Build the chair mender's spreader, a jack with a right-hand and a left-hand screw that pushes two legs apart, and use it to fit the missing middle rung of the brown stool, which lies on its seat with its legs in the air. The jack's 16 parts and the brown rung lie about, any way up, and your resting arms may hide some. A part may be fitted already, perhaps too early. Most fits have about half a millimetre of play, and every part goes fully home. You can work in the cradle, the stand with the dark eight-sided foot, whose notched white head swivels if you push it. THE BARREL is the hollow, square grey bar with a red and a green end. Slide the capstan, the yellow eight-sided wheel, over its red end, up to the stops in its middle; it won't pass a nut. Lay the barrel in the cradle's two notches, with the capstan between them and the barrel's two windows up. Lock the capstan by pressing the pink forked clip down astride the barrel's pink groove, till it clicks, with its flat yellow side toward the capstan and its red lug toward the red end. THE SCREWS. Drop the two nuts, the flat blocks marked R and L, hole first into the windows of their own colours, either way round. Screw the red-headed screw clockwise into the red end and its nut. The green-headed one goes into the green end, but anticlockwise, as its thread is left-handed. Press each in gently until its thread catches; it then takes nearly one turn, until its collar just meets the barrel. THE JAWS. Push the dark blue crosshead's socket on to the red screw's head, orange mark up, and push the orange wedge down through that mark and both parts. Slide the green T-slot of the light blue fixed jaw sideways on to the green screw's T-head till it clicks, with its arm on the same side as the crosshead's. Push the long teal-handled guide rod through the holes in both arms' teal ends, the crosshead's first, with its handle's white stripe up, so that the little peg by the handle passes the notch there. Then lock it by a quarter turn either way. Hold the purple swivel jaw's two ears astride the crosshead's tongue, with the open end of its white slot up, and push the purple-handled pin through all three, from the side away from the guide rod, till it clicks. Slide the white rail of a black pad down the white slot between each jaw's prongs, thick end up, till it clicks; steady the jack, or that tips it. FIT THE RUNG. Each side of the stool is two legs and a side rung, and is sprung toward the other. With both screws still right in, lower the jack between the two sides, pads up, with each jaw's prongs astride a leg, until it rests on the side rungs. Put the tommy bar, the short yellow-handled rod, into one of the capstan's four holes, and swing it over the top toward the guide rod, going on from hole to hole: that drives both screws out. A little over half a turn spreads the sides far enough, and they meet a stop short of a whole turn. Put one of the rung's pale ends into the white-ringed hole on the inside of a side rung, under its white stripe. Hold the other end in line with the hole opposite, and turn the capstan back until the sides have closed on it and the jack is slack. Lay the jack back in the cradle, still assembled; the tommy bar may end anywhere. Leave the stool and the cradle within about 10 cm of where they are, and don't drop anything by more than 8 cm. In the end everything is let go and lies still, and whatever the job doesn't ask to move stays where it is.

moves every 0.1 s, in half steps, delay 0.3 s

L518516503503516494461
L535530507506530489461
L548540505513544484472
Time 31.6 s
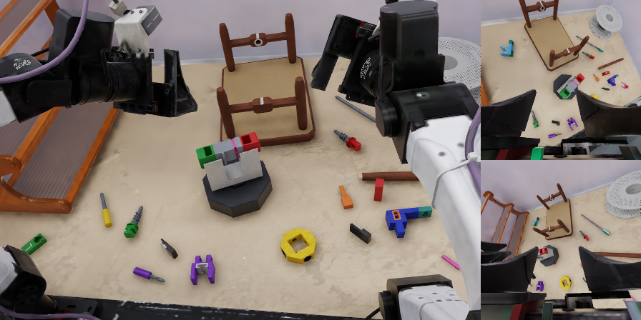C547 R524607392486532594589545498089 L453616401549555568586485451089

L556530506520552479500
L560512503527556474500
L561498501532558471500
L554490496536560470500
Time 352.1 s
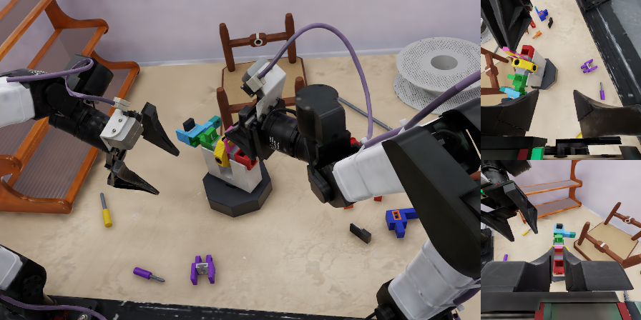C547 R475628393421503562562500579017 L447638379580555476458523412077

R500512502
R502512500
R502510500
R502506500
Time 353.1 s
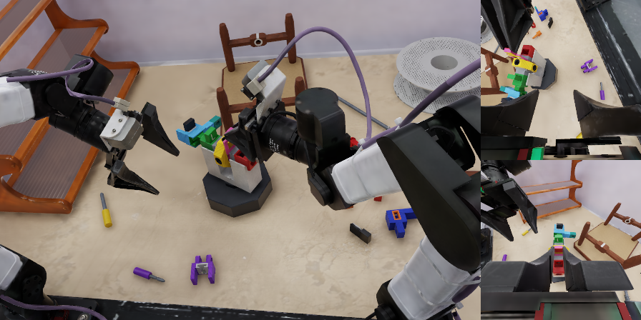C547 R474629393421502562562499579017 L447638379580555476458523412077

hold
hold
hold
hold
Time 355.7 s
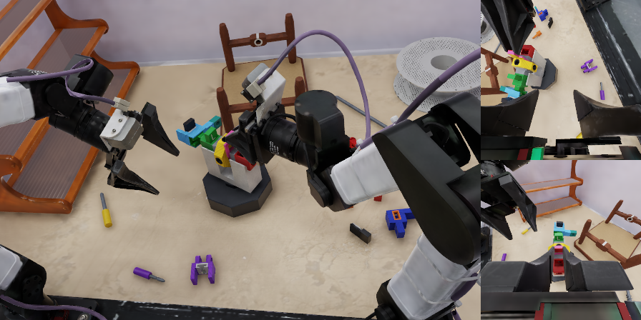C547 R474631393421504562562500579017 L447638379580555476458523412077

R504528499
R506530499
R506534499
R508536499494502497490
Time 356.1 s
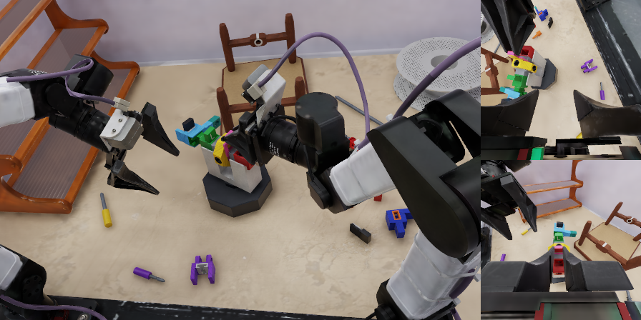C547 R474631393421502561561499579017 L447638379580555476458523412077

R506536499492502497490
R506536499491502496490
R500500500500500500490
hold
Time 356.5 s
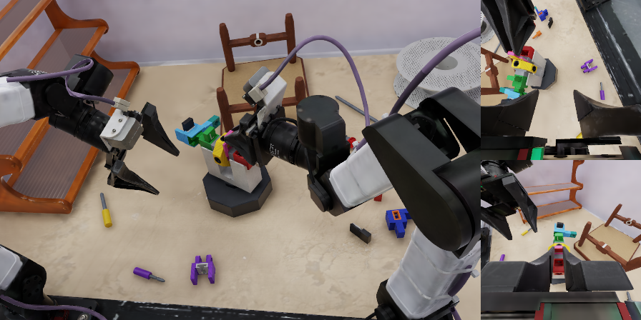C547 R474631393421499561561498579017 L447638379580555476458523412077

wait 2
R504532499492500497490
R507558495487502494490
R509578494481502492490
R509578494481502490490
R510584492476502489490
R512570490477502490490
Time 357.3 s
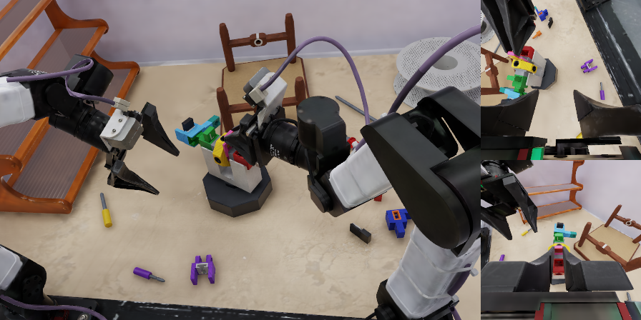C547 R474631393420498561561497579017 L447638379580555476458523412077

R512568488477502490490
R513576486476502487490
R513582484472502487490
R515588482470502486490
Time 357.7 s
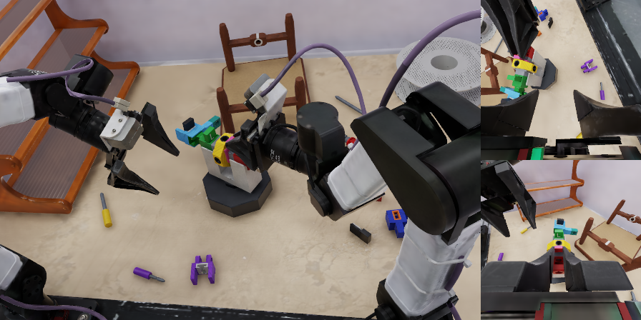C547 R474635393421500561561499579017 L447638379580555476458523412077

R516594481468502484490
R516600479464502483490
R516600479464502483490
R518604477464502483490
R519608475462502483490
R519610475463502481490
R519616473459502480490
R520622471457502480490
R520622469457502480490
R520622469457502480490
R520622469457502480490
R520622469457502480490
R522622469457502480490
R520622469457502480490
R520622469457502480490
R520622469457502480490
R520622469457502480490
R519602475464502483490
R516580481472502487490
R511560486477500490490
R506540489485500493490
R503520494492500497490
R500504500498500500490
R500504500
R502506500
R502506500496500497518
R502506500498500498518
R500504500498500500516
R500498500
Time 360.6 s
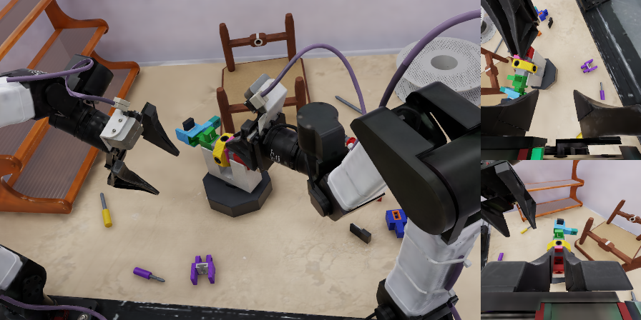C547 R474635393421500561561499579017 L447638379580555476458523412077

R500496500
R500496500
R500496500
R500496500
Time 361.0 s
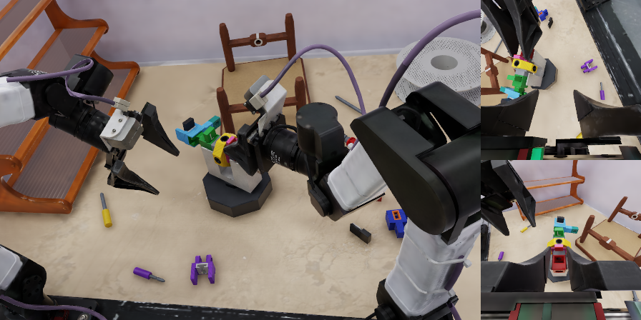C547 R474636393421502561561500579034 L447638379580555476458523412077

R500496500
hold
hold
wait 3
R500504500
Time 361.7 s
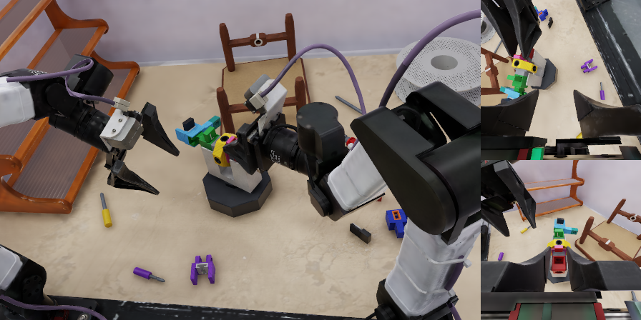C547 R474635393421501561561499579034 L447638379580555476458523412077

R500504500
R502504500
R500504500
R500504500
R500504500
R500504500
R500504500
R500504500
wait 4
R504484499
R509466498498502498500
R511448496
R509426496
R522434524503506486509
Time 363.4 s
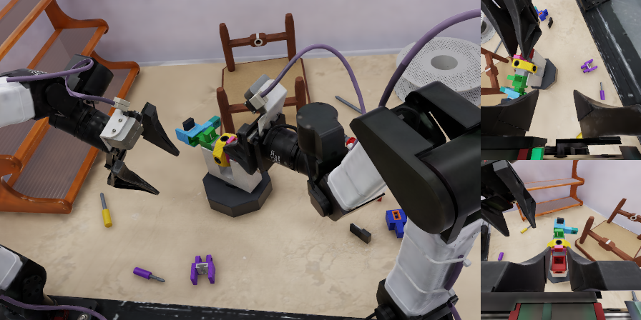C547 R474636393421502561561500579034 L447638379580555476458523412077

R535458551495512471509
R532484547493510470506
R543508542489510461500
R552528536486510455500
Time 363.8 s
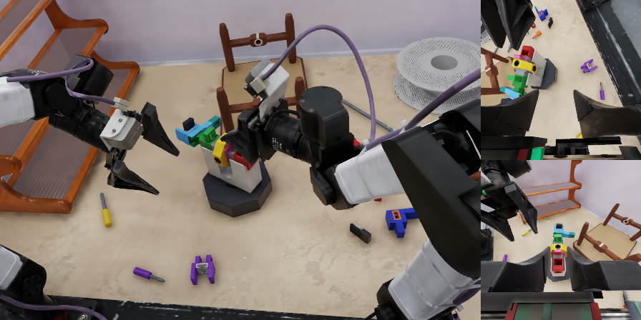C547 R476627394422503563563499578039 L447638379580555476458523412077

R570526539485510448500
R580522539486510445500
R587538524480506441500
R591554513474504440500
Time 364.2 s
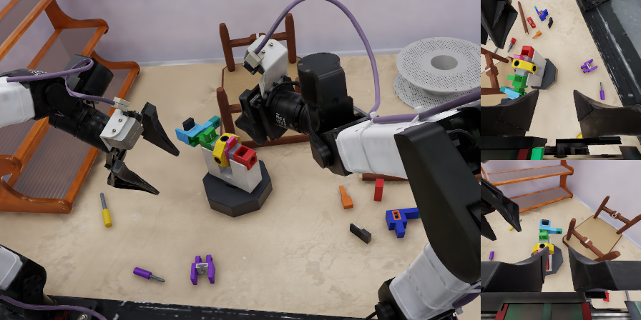C547 R483627402428519567567493574042 L447638379580555476458523412077

R594560497470498440500
R596558487470496442500
R568542482478492455500
R566540473477490459500
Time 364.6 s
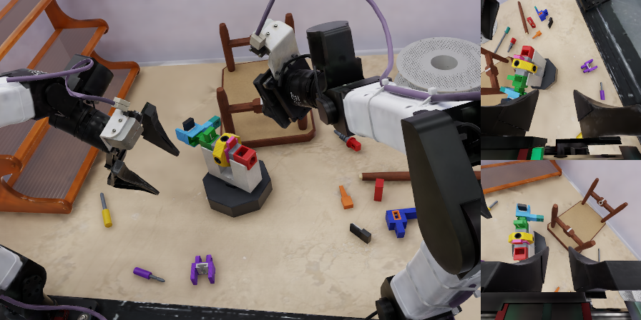C547 R495629408439540568568482571042 L447638379580555476458523412077

R569538468475486459500
R560526474480488466500
R565526469478486467500
R566530459474482467500
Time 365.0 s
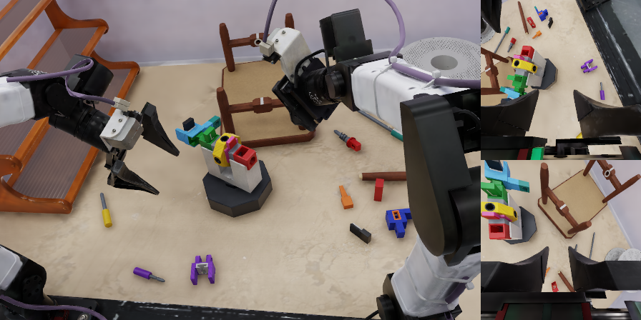C547 R507636407449560562563478574042 L447638379580555476458523412077

R558524462477484471500
R561528454473480471500
R559532444469476472500
R552526451472478477500
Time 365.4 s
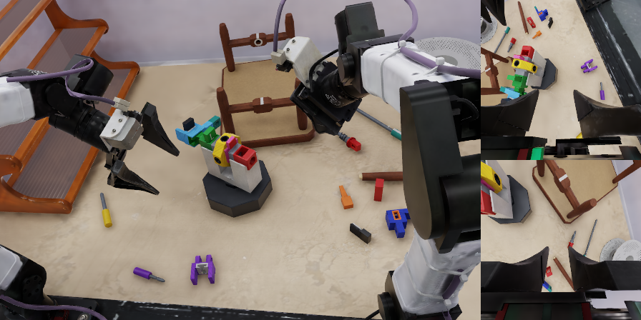C547 R517641404457573553558477578042 L447638379580555476458523412077

R553530443469476478500
R548532438469474482500
R548528438470474484500
R539526442474476489500
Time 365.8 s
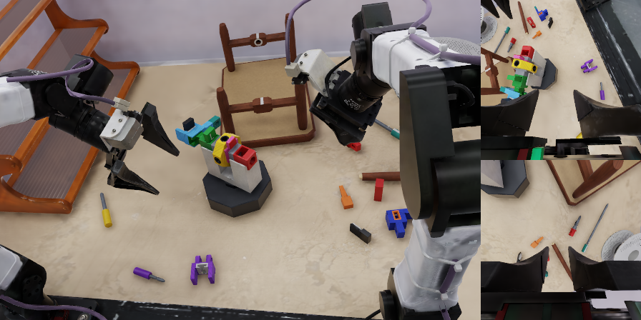C547 R526646398463584540550482585042 L447638379580555476458523412077

R530522449477478492500
R520516457481480494500
R515514462482482497500
R510512465484484497500
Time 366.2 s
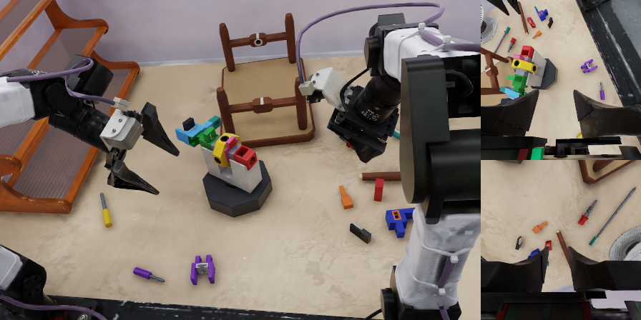C547 R533651391467591526542490590042 L447638379580555476458523412077

R510508469486486497500
R507506471488488498500
R507508471488488500500
R508508469488488500500
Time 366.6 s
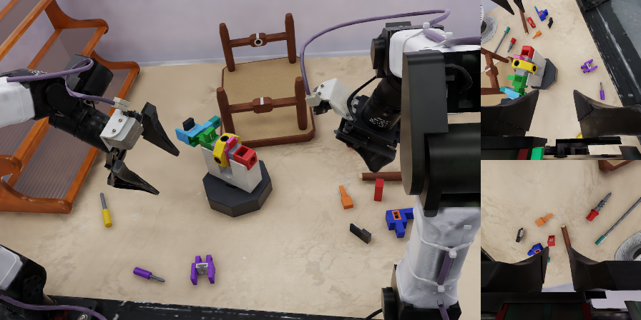C547 R536654388467593518537495593042 L447638379580555476458523412077

R505508470488490500500
R503506472488492500500
R498506475490492500500
R498504475490494500500
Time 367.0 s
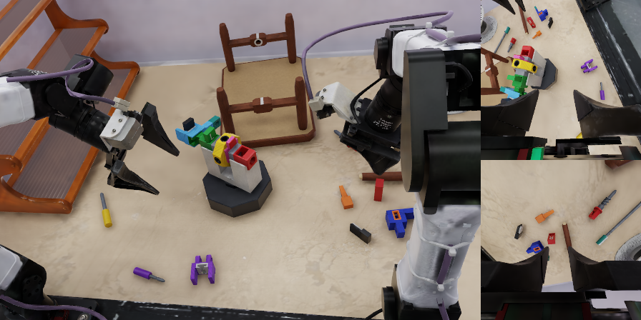C547 R538655387468593516534496594042 L447638379580555476458523412077

R498504477489494502500
R496502477491496502500
R496502477491496502500
R495500481491496502500
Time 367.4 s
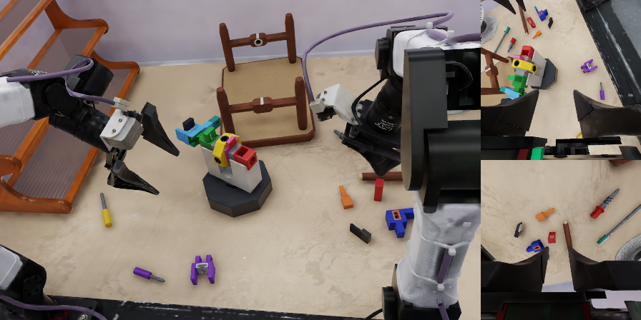C547 R538655386468594515533496594042 L447638379580555476458523412077

R497500485494496501500
R498500491
hold
hold
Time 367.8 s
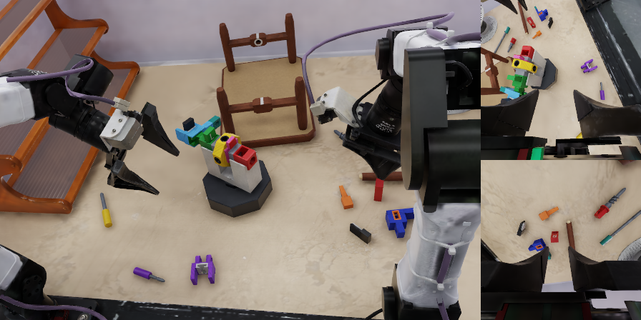C547 R538656384468594511532499595042 L447638379580555476458523412077

hold
R499500504
R499500504
hold
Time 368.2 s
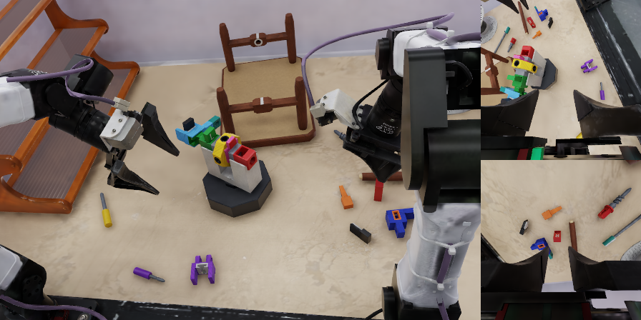C547 R538656383468594509531501595042 L447638379580555476458523412077

hold
hold
R499498504
R499498504
R499498504
R499498504
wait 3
R496514497
R493528495502498498500
R494530491
R496536489
R497532495
R496532497
R497526495
R495526495
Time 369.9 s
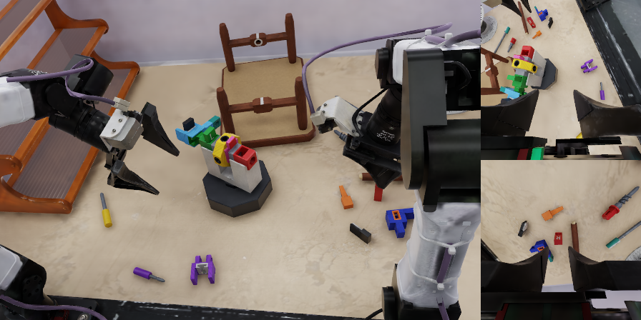C547 R538660382468594510531501595042 L447638379580555476458523412077

R495526493
R496528491
R496530489
R496528491
